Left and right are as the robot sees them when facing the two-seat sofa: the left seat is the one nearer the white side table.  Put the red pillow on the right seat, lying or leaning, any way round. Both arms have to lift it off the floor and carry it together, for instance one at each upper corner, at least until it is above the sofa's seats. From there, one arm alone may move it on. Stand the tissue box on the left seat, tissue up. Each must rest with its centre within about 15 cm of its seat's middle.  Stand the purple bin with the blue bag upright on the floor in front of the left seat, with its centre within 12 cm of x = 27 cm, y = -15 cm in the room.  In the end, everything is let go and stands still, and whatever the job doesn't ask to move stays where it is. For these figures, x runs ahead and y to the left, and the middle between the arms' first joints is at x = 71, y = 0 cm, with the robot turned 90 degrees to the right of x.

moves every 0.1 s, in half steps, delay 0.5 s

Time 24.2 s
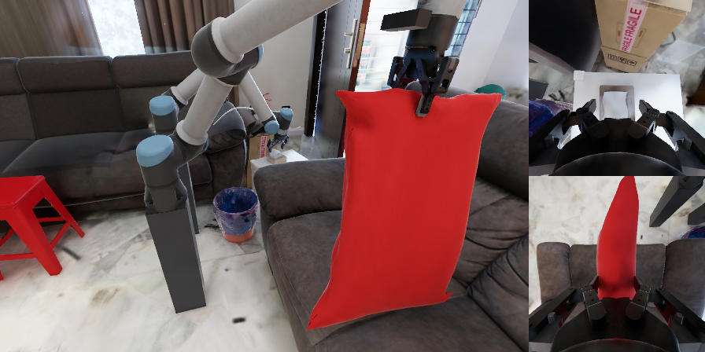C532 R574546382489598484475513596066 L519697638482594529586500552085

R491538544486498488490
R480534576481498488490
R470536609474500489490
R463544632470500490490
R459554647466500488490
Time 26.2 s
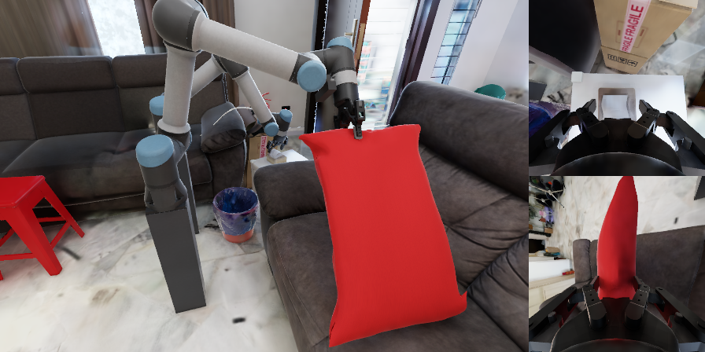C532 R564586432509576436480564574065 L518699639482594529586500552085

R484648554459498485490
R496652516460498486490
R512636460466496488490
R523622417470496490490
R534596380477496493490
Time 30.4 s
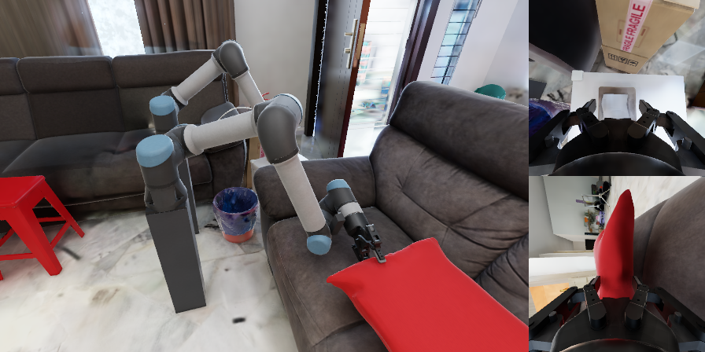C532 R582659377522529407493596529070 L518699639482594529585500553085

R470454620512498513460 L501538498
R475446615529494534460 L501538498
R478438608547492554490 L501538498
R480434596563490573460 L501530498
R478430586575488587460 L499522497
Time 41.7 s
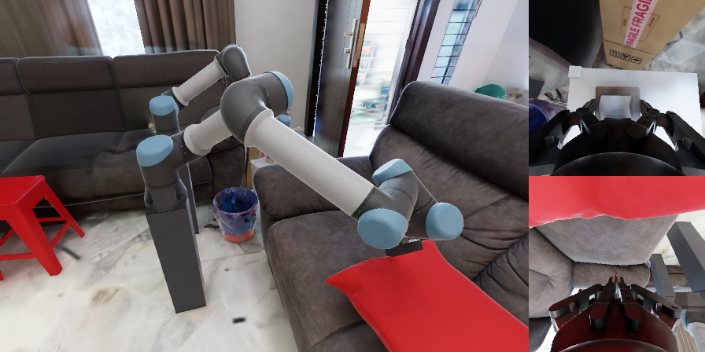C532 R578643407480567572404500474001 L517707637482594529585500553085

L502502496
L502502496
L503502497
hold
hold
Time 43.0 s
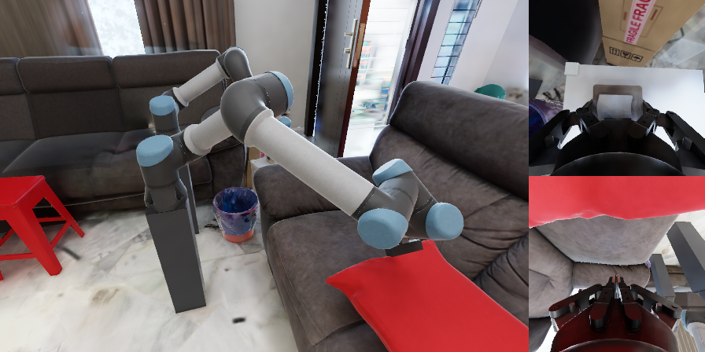C532 R578643407480567572404500474001 L517710637482594529585500553085

L498492499502500501460
L498494499502500501460
L498494499
L498494499
L500494500
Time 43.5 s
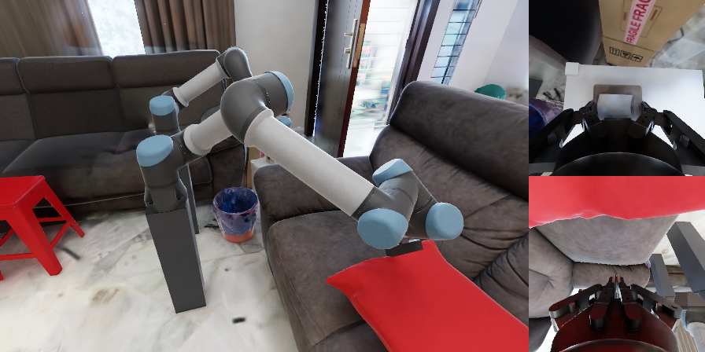C532 R578643407480567572404500474001 L517710637482594529585500553077

L499496502
L502496501
L502496501
hold
hold
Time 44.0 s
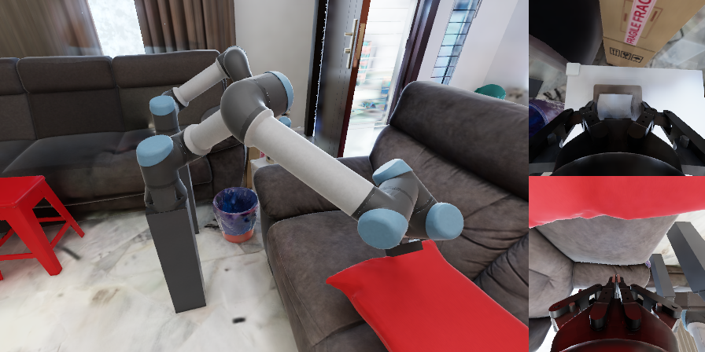C532 R578643407480567572404500474001 L517709636482594529585500553077

hold
hold
L500484500
L498468499
L494430498
L491396496
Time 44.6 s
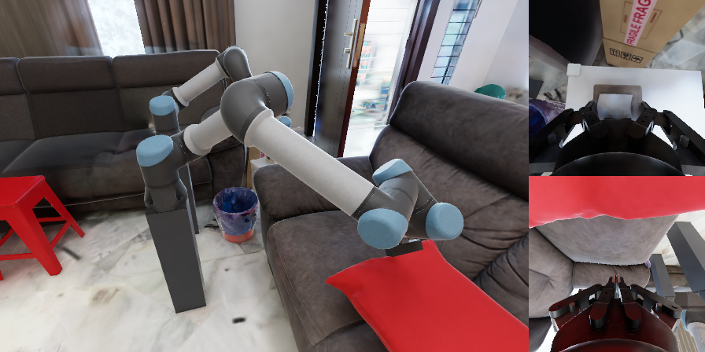C532 R578643407480567572404500474001 L517709636482594529585500553077

L491352481498494499490
L492318467498488499490
L498302432498474499490
L503298402500462500490
L512312365499448502490
L519326337499436502490
L526340316499428502490
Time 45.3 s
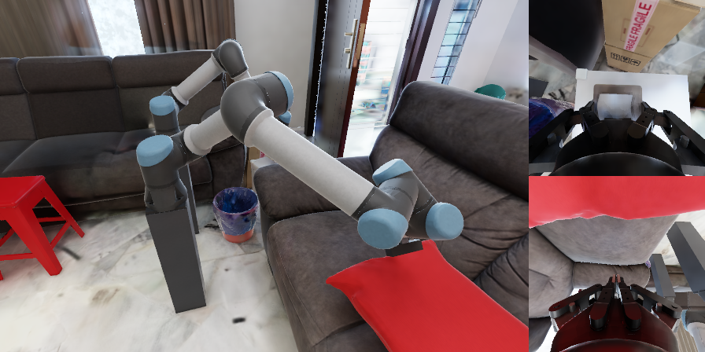C532 R578643407480567572404500474001 L516697636482594529584499554077

L531350303500422500490
L534356296500420500490
L537360293500418500490
L540370287500416500490
L544376282500414500490
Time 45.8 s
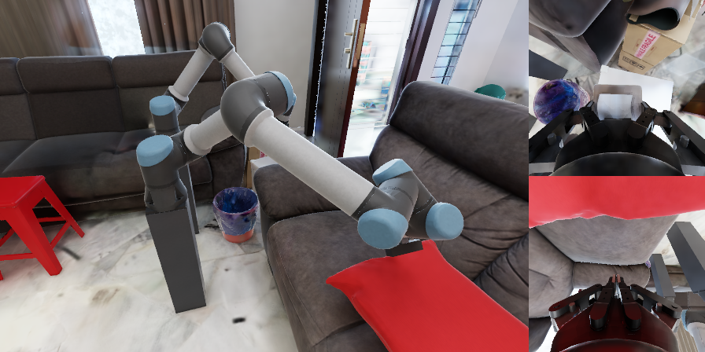C532 R578643407480567572404500474001 L518666618475594523568500573077

L548390278500410500490
L552400273499408502490
L558416269499406502490
L562430264499404502490
L567452262499400502490
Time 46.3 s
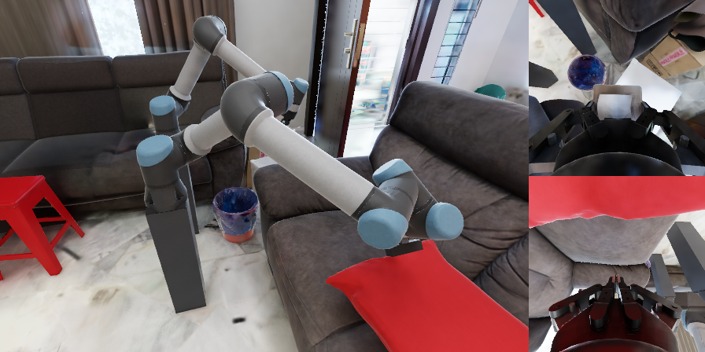C532 R578643407480567572404500474001 L523647590469594512536500593077

L571466259499398502490
L573482258499398502490
L578492257499398502490
L580498258497398501490
L580502258497396501490
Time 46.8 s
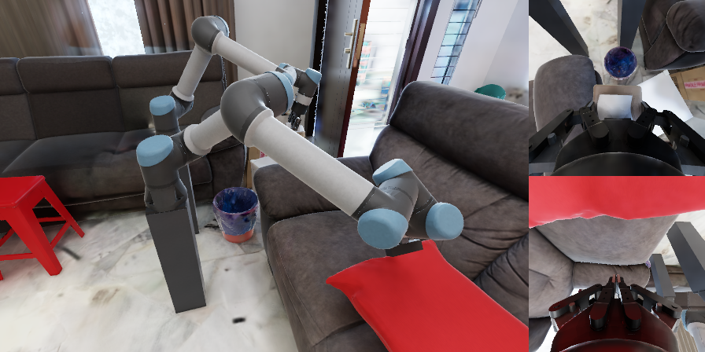C532 R578643407480567572404500474001 L531632556467594496488500599077

L580504258497396501490
L582506257497396501490
L582506257497396501490
L582506257497396501490
L582512259497398501490
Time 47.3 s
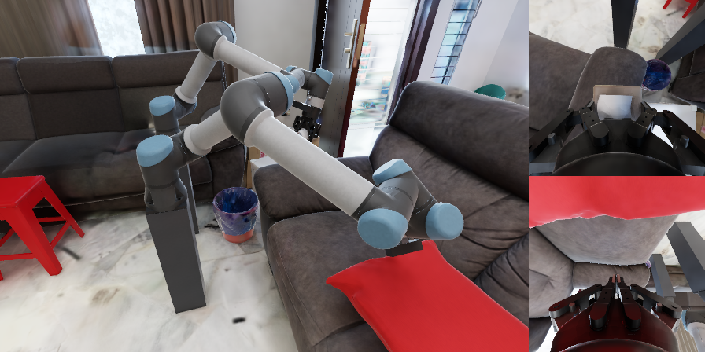C532 R578643407480567572404500474001 L543629520474594480439500579077

L582516259497398501490
L578542266497402501490
L576566272499406502490
L566614302499422502490
L555654330499438502490
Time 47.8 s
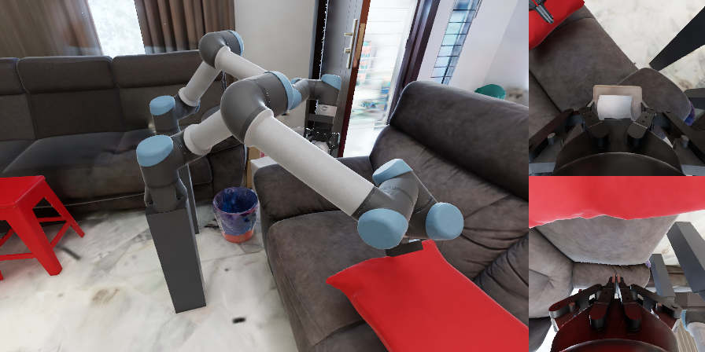C532 R578643407480567572404500474001 L555628484489594469407501536077

L539688373500458500490
L527708407500474500490
L517696438500486500490
L511678457500494500490
L507642473
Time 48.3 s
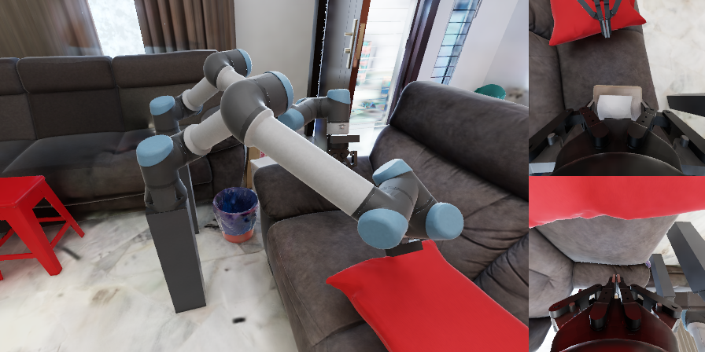C532 R578643407480567572404500474001 L567635450505594466401500488077

L505612483
L504588491
L502572494
L501554498
L501538498
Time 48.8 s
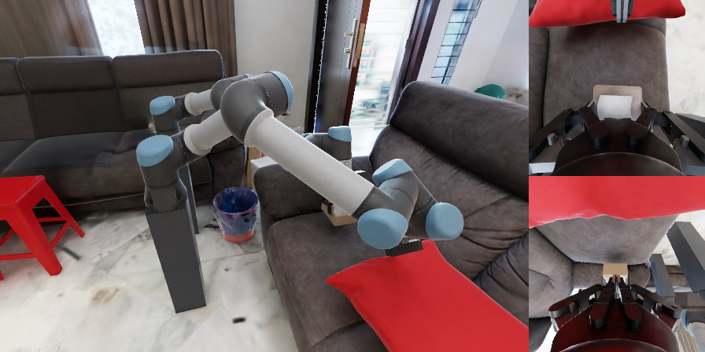C532 R578643407480567572404500474001 L571662436509594467404500473077

L500526500
L498518499
L498514499
L498512499
L498512499
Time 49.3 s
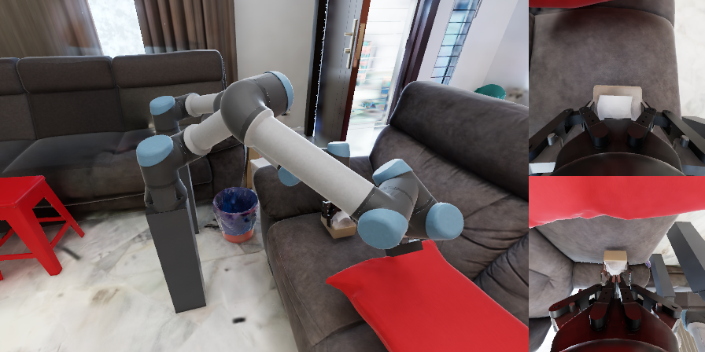C532 R578643407480567572404500474001 L572673434509594467404500473077

L500508500
L500506500
hold
hold
hold
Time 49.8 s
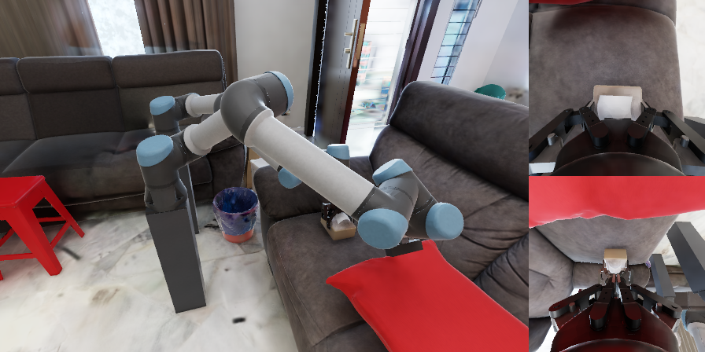C532 R578643407480567572404500474001 L572675434509594467404500473077

hold
R497510512
R495520524 L499504502
R487542549 L499504502
R481560572 L499506502
R474582600 L499506502
R470598620 L499506502
R469596617 L499506502
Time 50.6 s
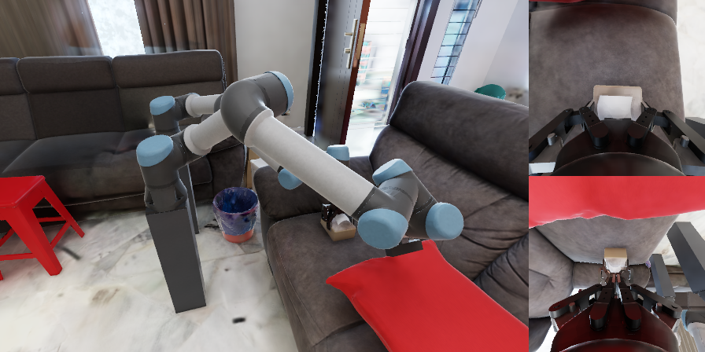C532 R578644407480567572404500474001 L572676434509594467404500473078

R470590609 L499506502
R475576587 L499506502
R481562568 L499506502
R486552550 L499504502500500500514
R489544539 L499504502500500500507
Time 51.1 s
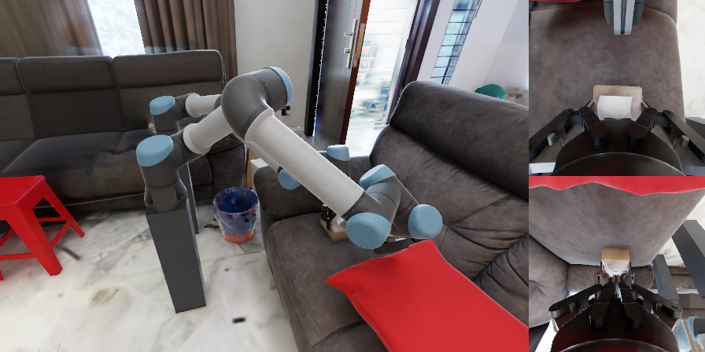C532 R575656420480567572404500474001 L572676434510594467404500473078

R491534527 L499504502500500500507
R492524519 L499504502500500500507
R495516511 L497494501500500500506
R497512507 L499482502
R496510505 L499466502
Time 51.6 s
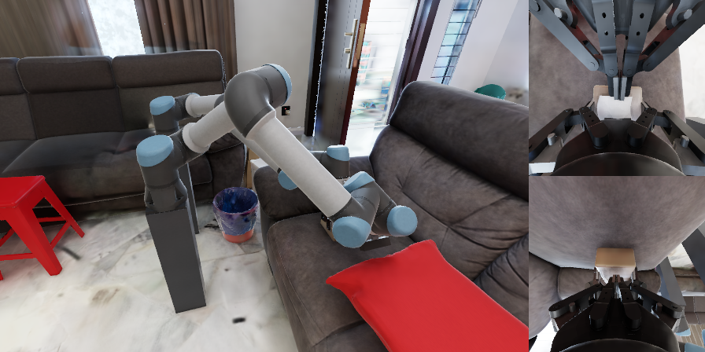C532 R573665431481567572404500474001 L572676434510594467404501473077

R496508505 L500452500
R497506503 L501438498
R497506503 L503428497
R497504501 L503424497
R497504501 L504422495
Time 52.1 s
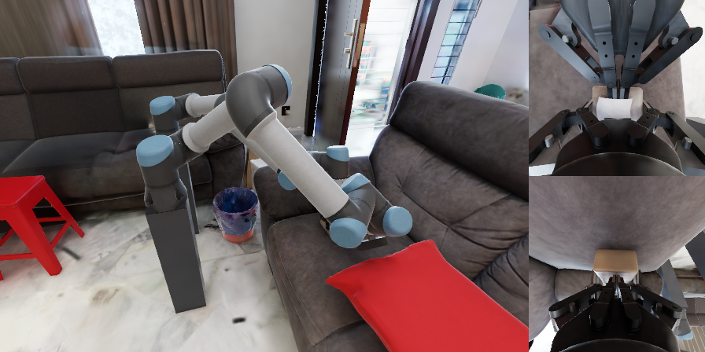C532 R572668433481567572404501474001 L571677434509594467404500473085

R497504501 L504434495
R497504501 L504446495
L504460495
L503470497
L503476497
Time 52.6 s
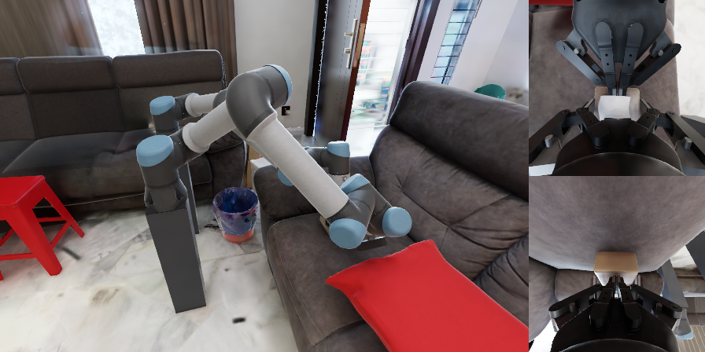C532 R572668434481567572403500474001 L571672435509594468404500473085

L503480497
L502486496
L501492498
hold
hold
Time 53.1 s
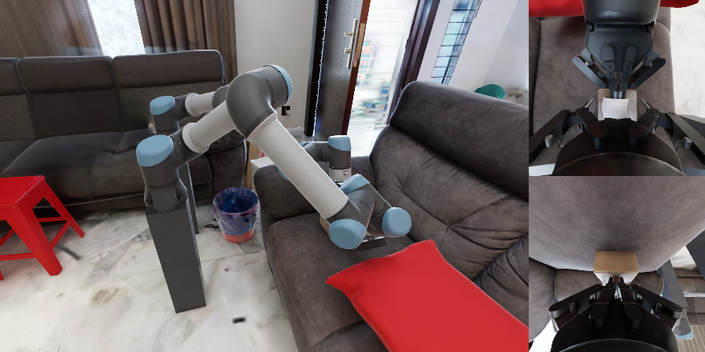C532 R572668434481567572404500474001 L571667435509594468404500473085

hold
L500504500
L500504500
L500504500
L500504500
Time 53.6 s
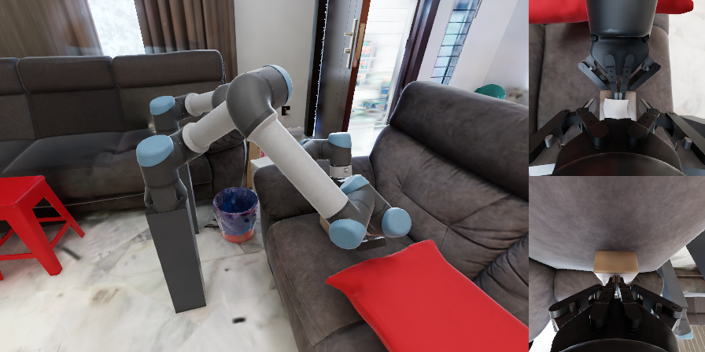C532 R572669434481567572403500474001 L572664434510594467404501473085

L500504500
L500504500
L499506502
L498492506
L495478511
L493444523
L490408535
L484364560
L479332582
R501486498 L472310616
R500470496 L464298645
R500434496 L456306676
R500398496498500499499 L449318699
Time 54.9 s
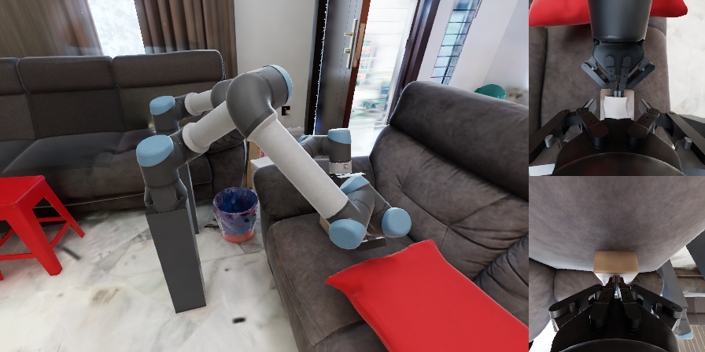C532 R572669434481567572403500474001 L570658437509594467404500473085

R492354519491500496540 L442340720
R483322541484500496540 L436356735
R461322590473500491540 L435370743
R444332632465500490540 L433378749
R427354669458500487540 L432382751
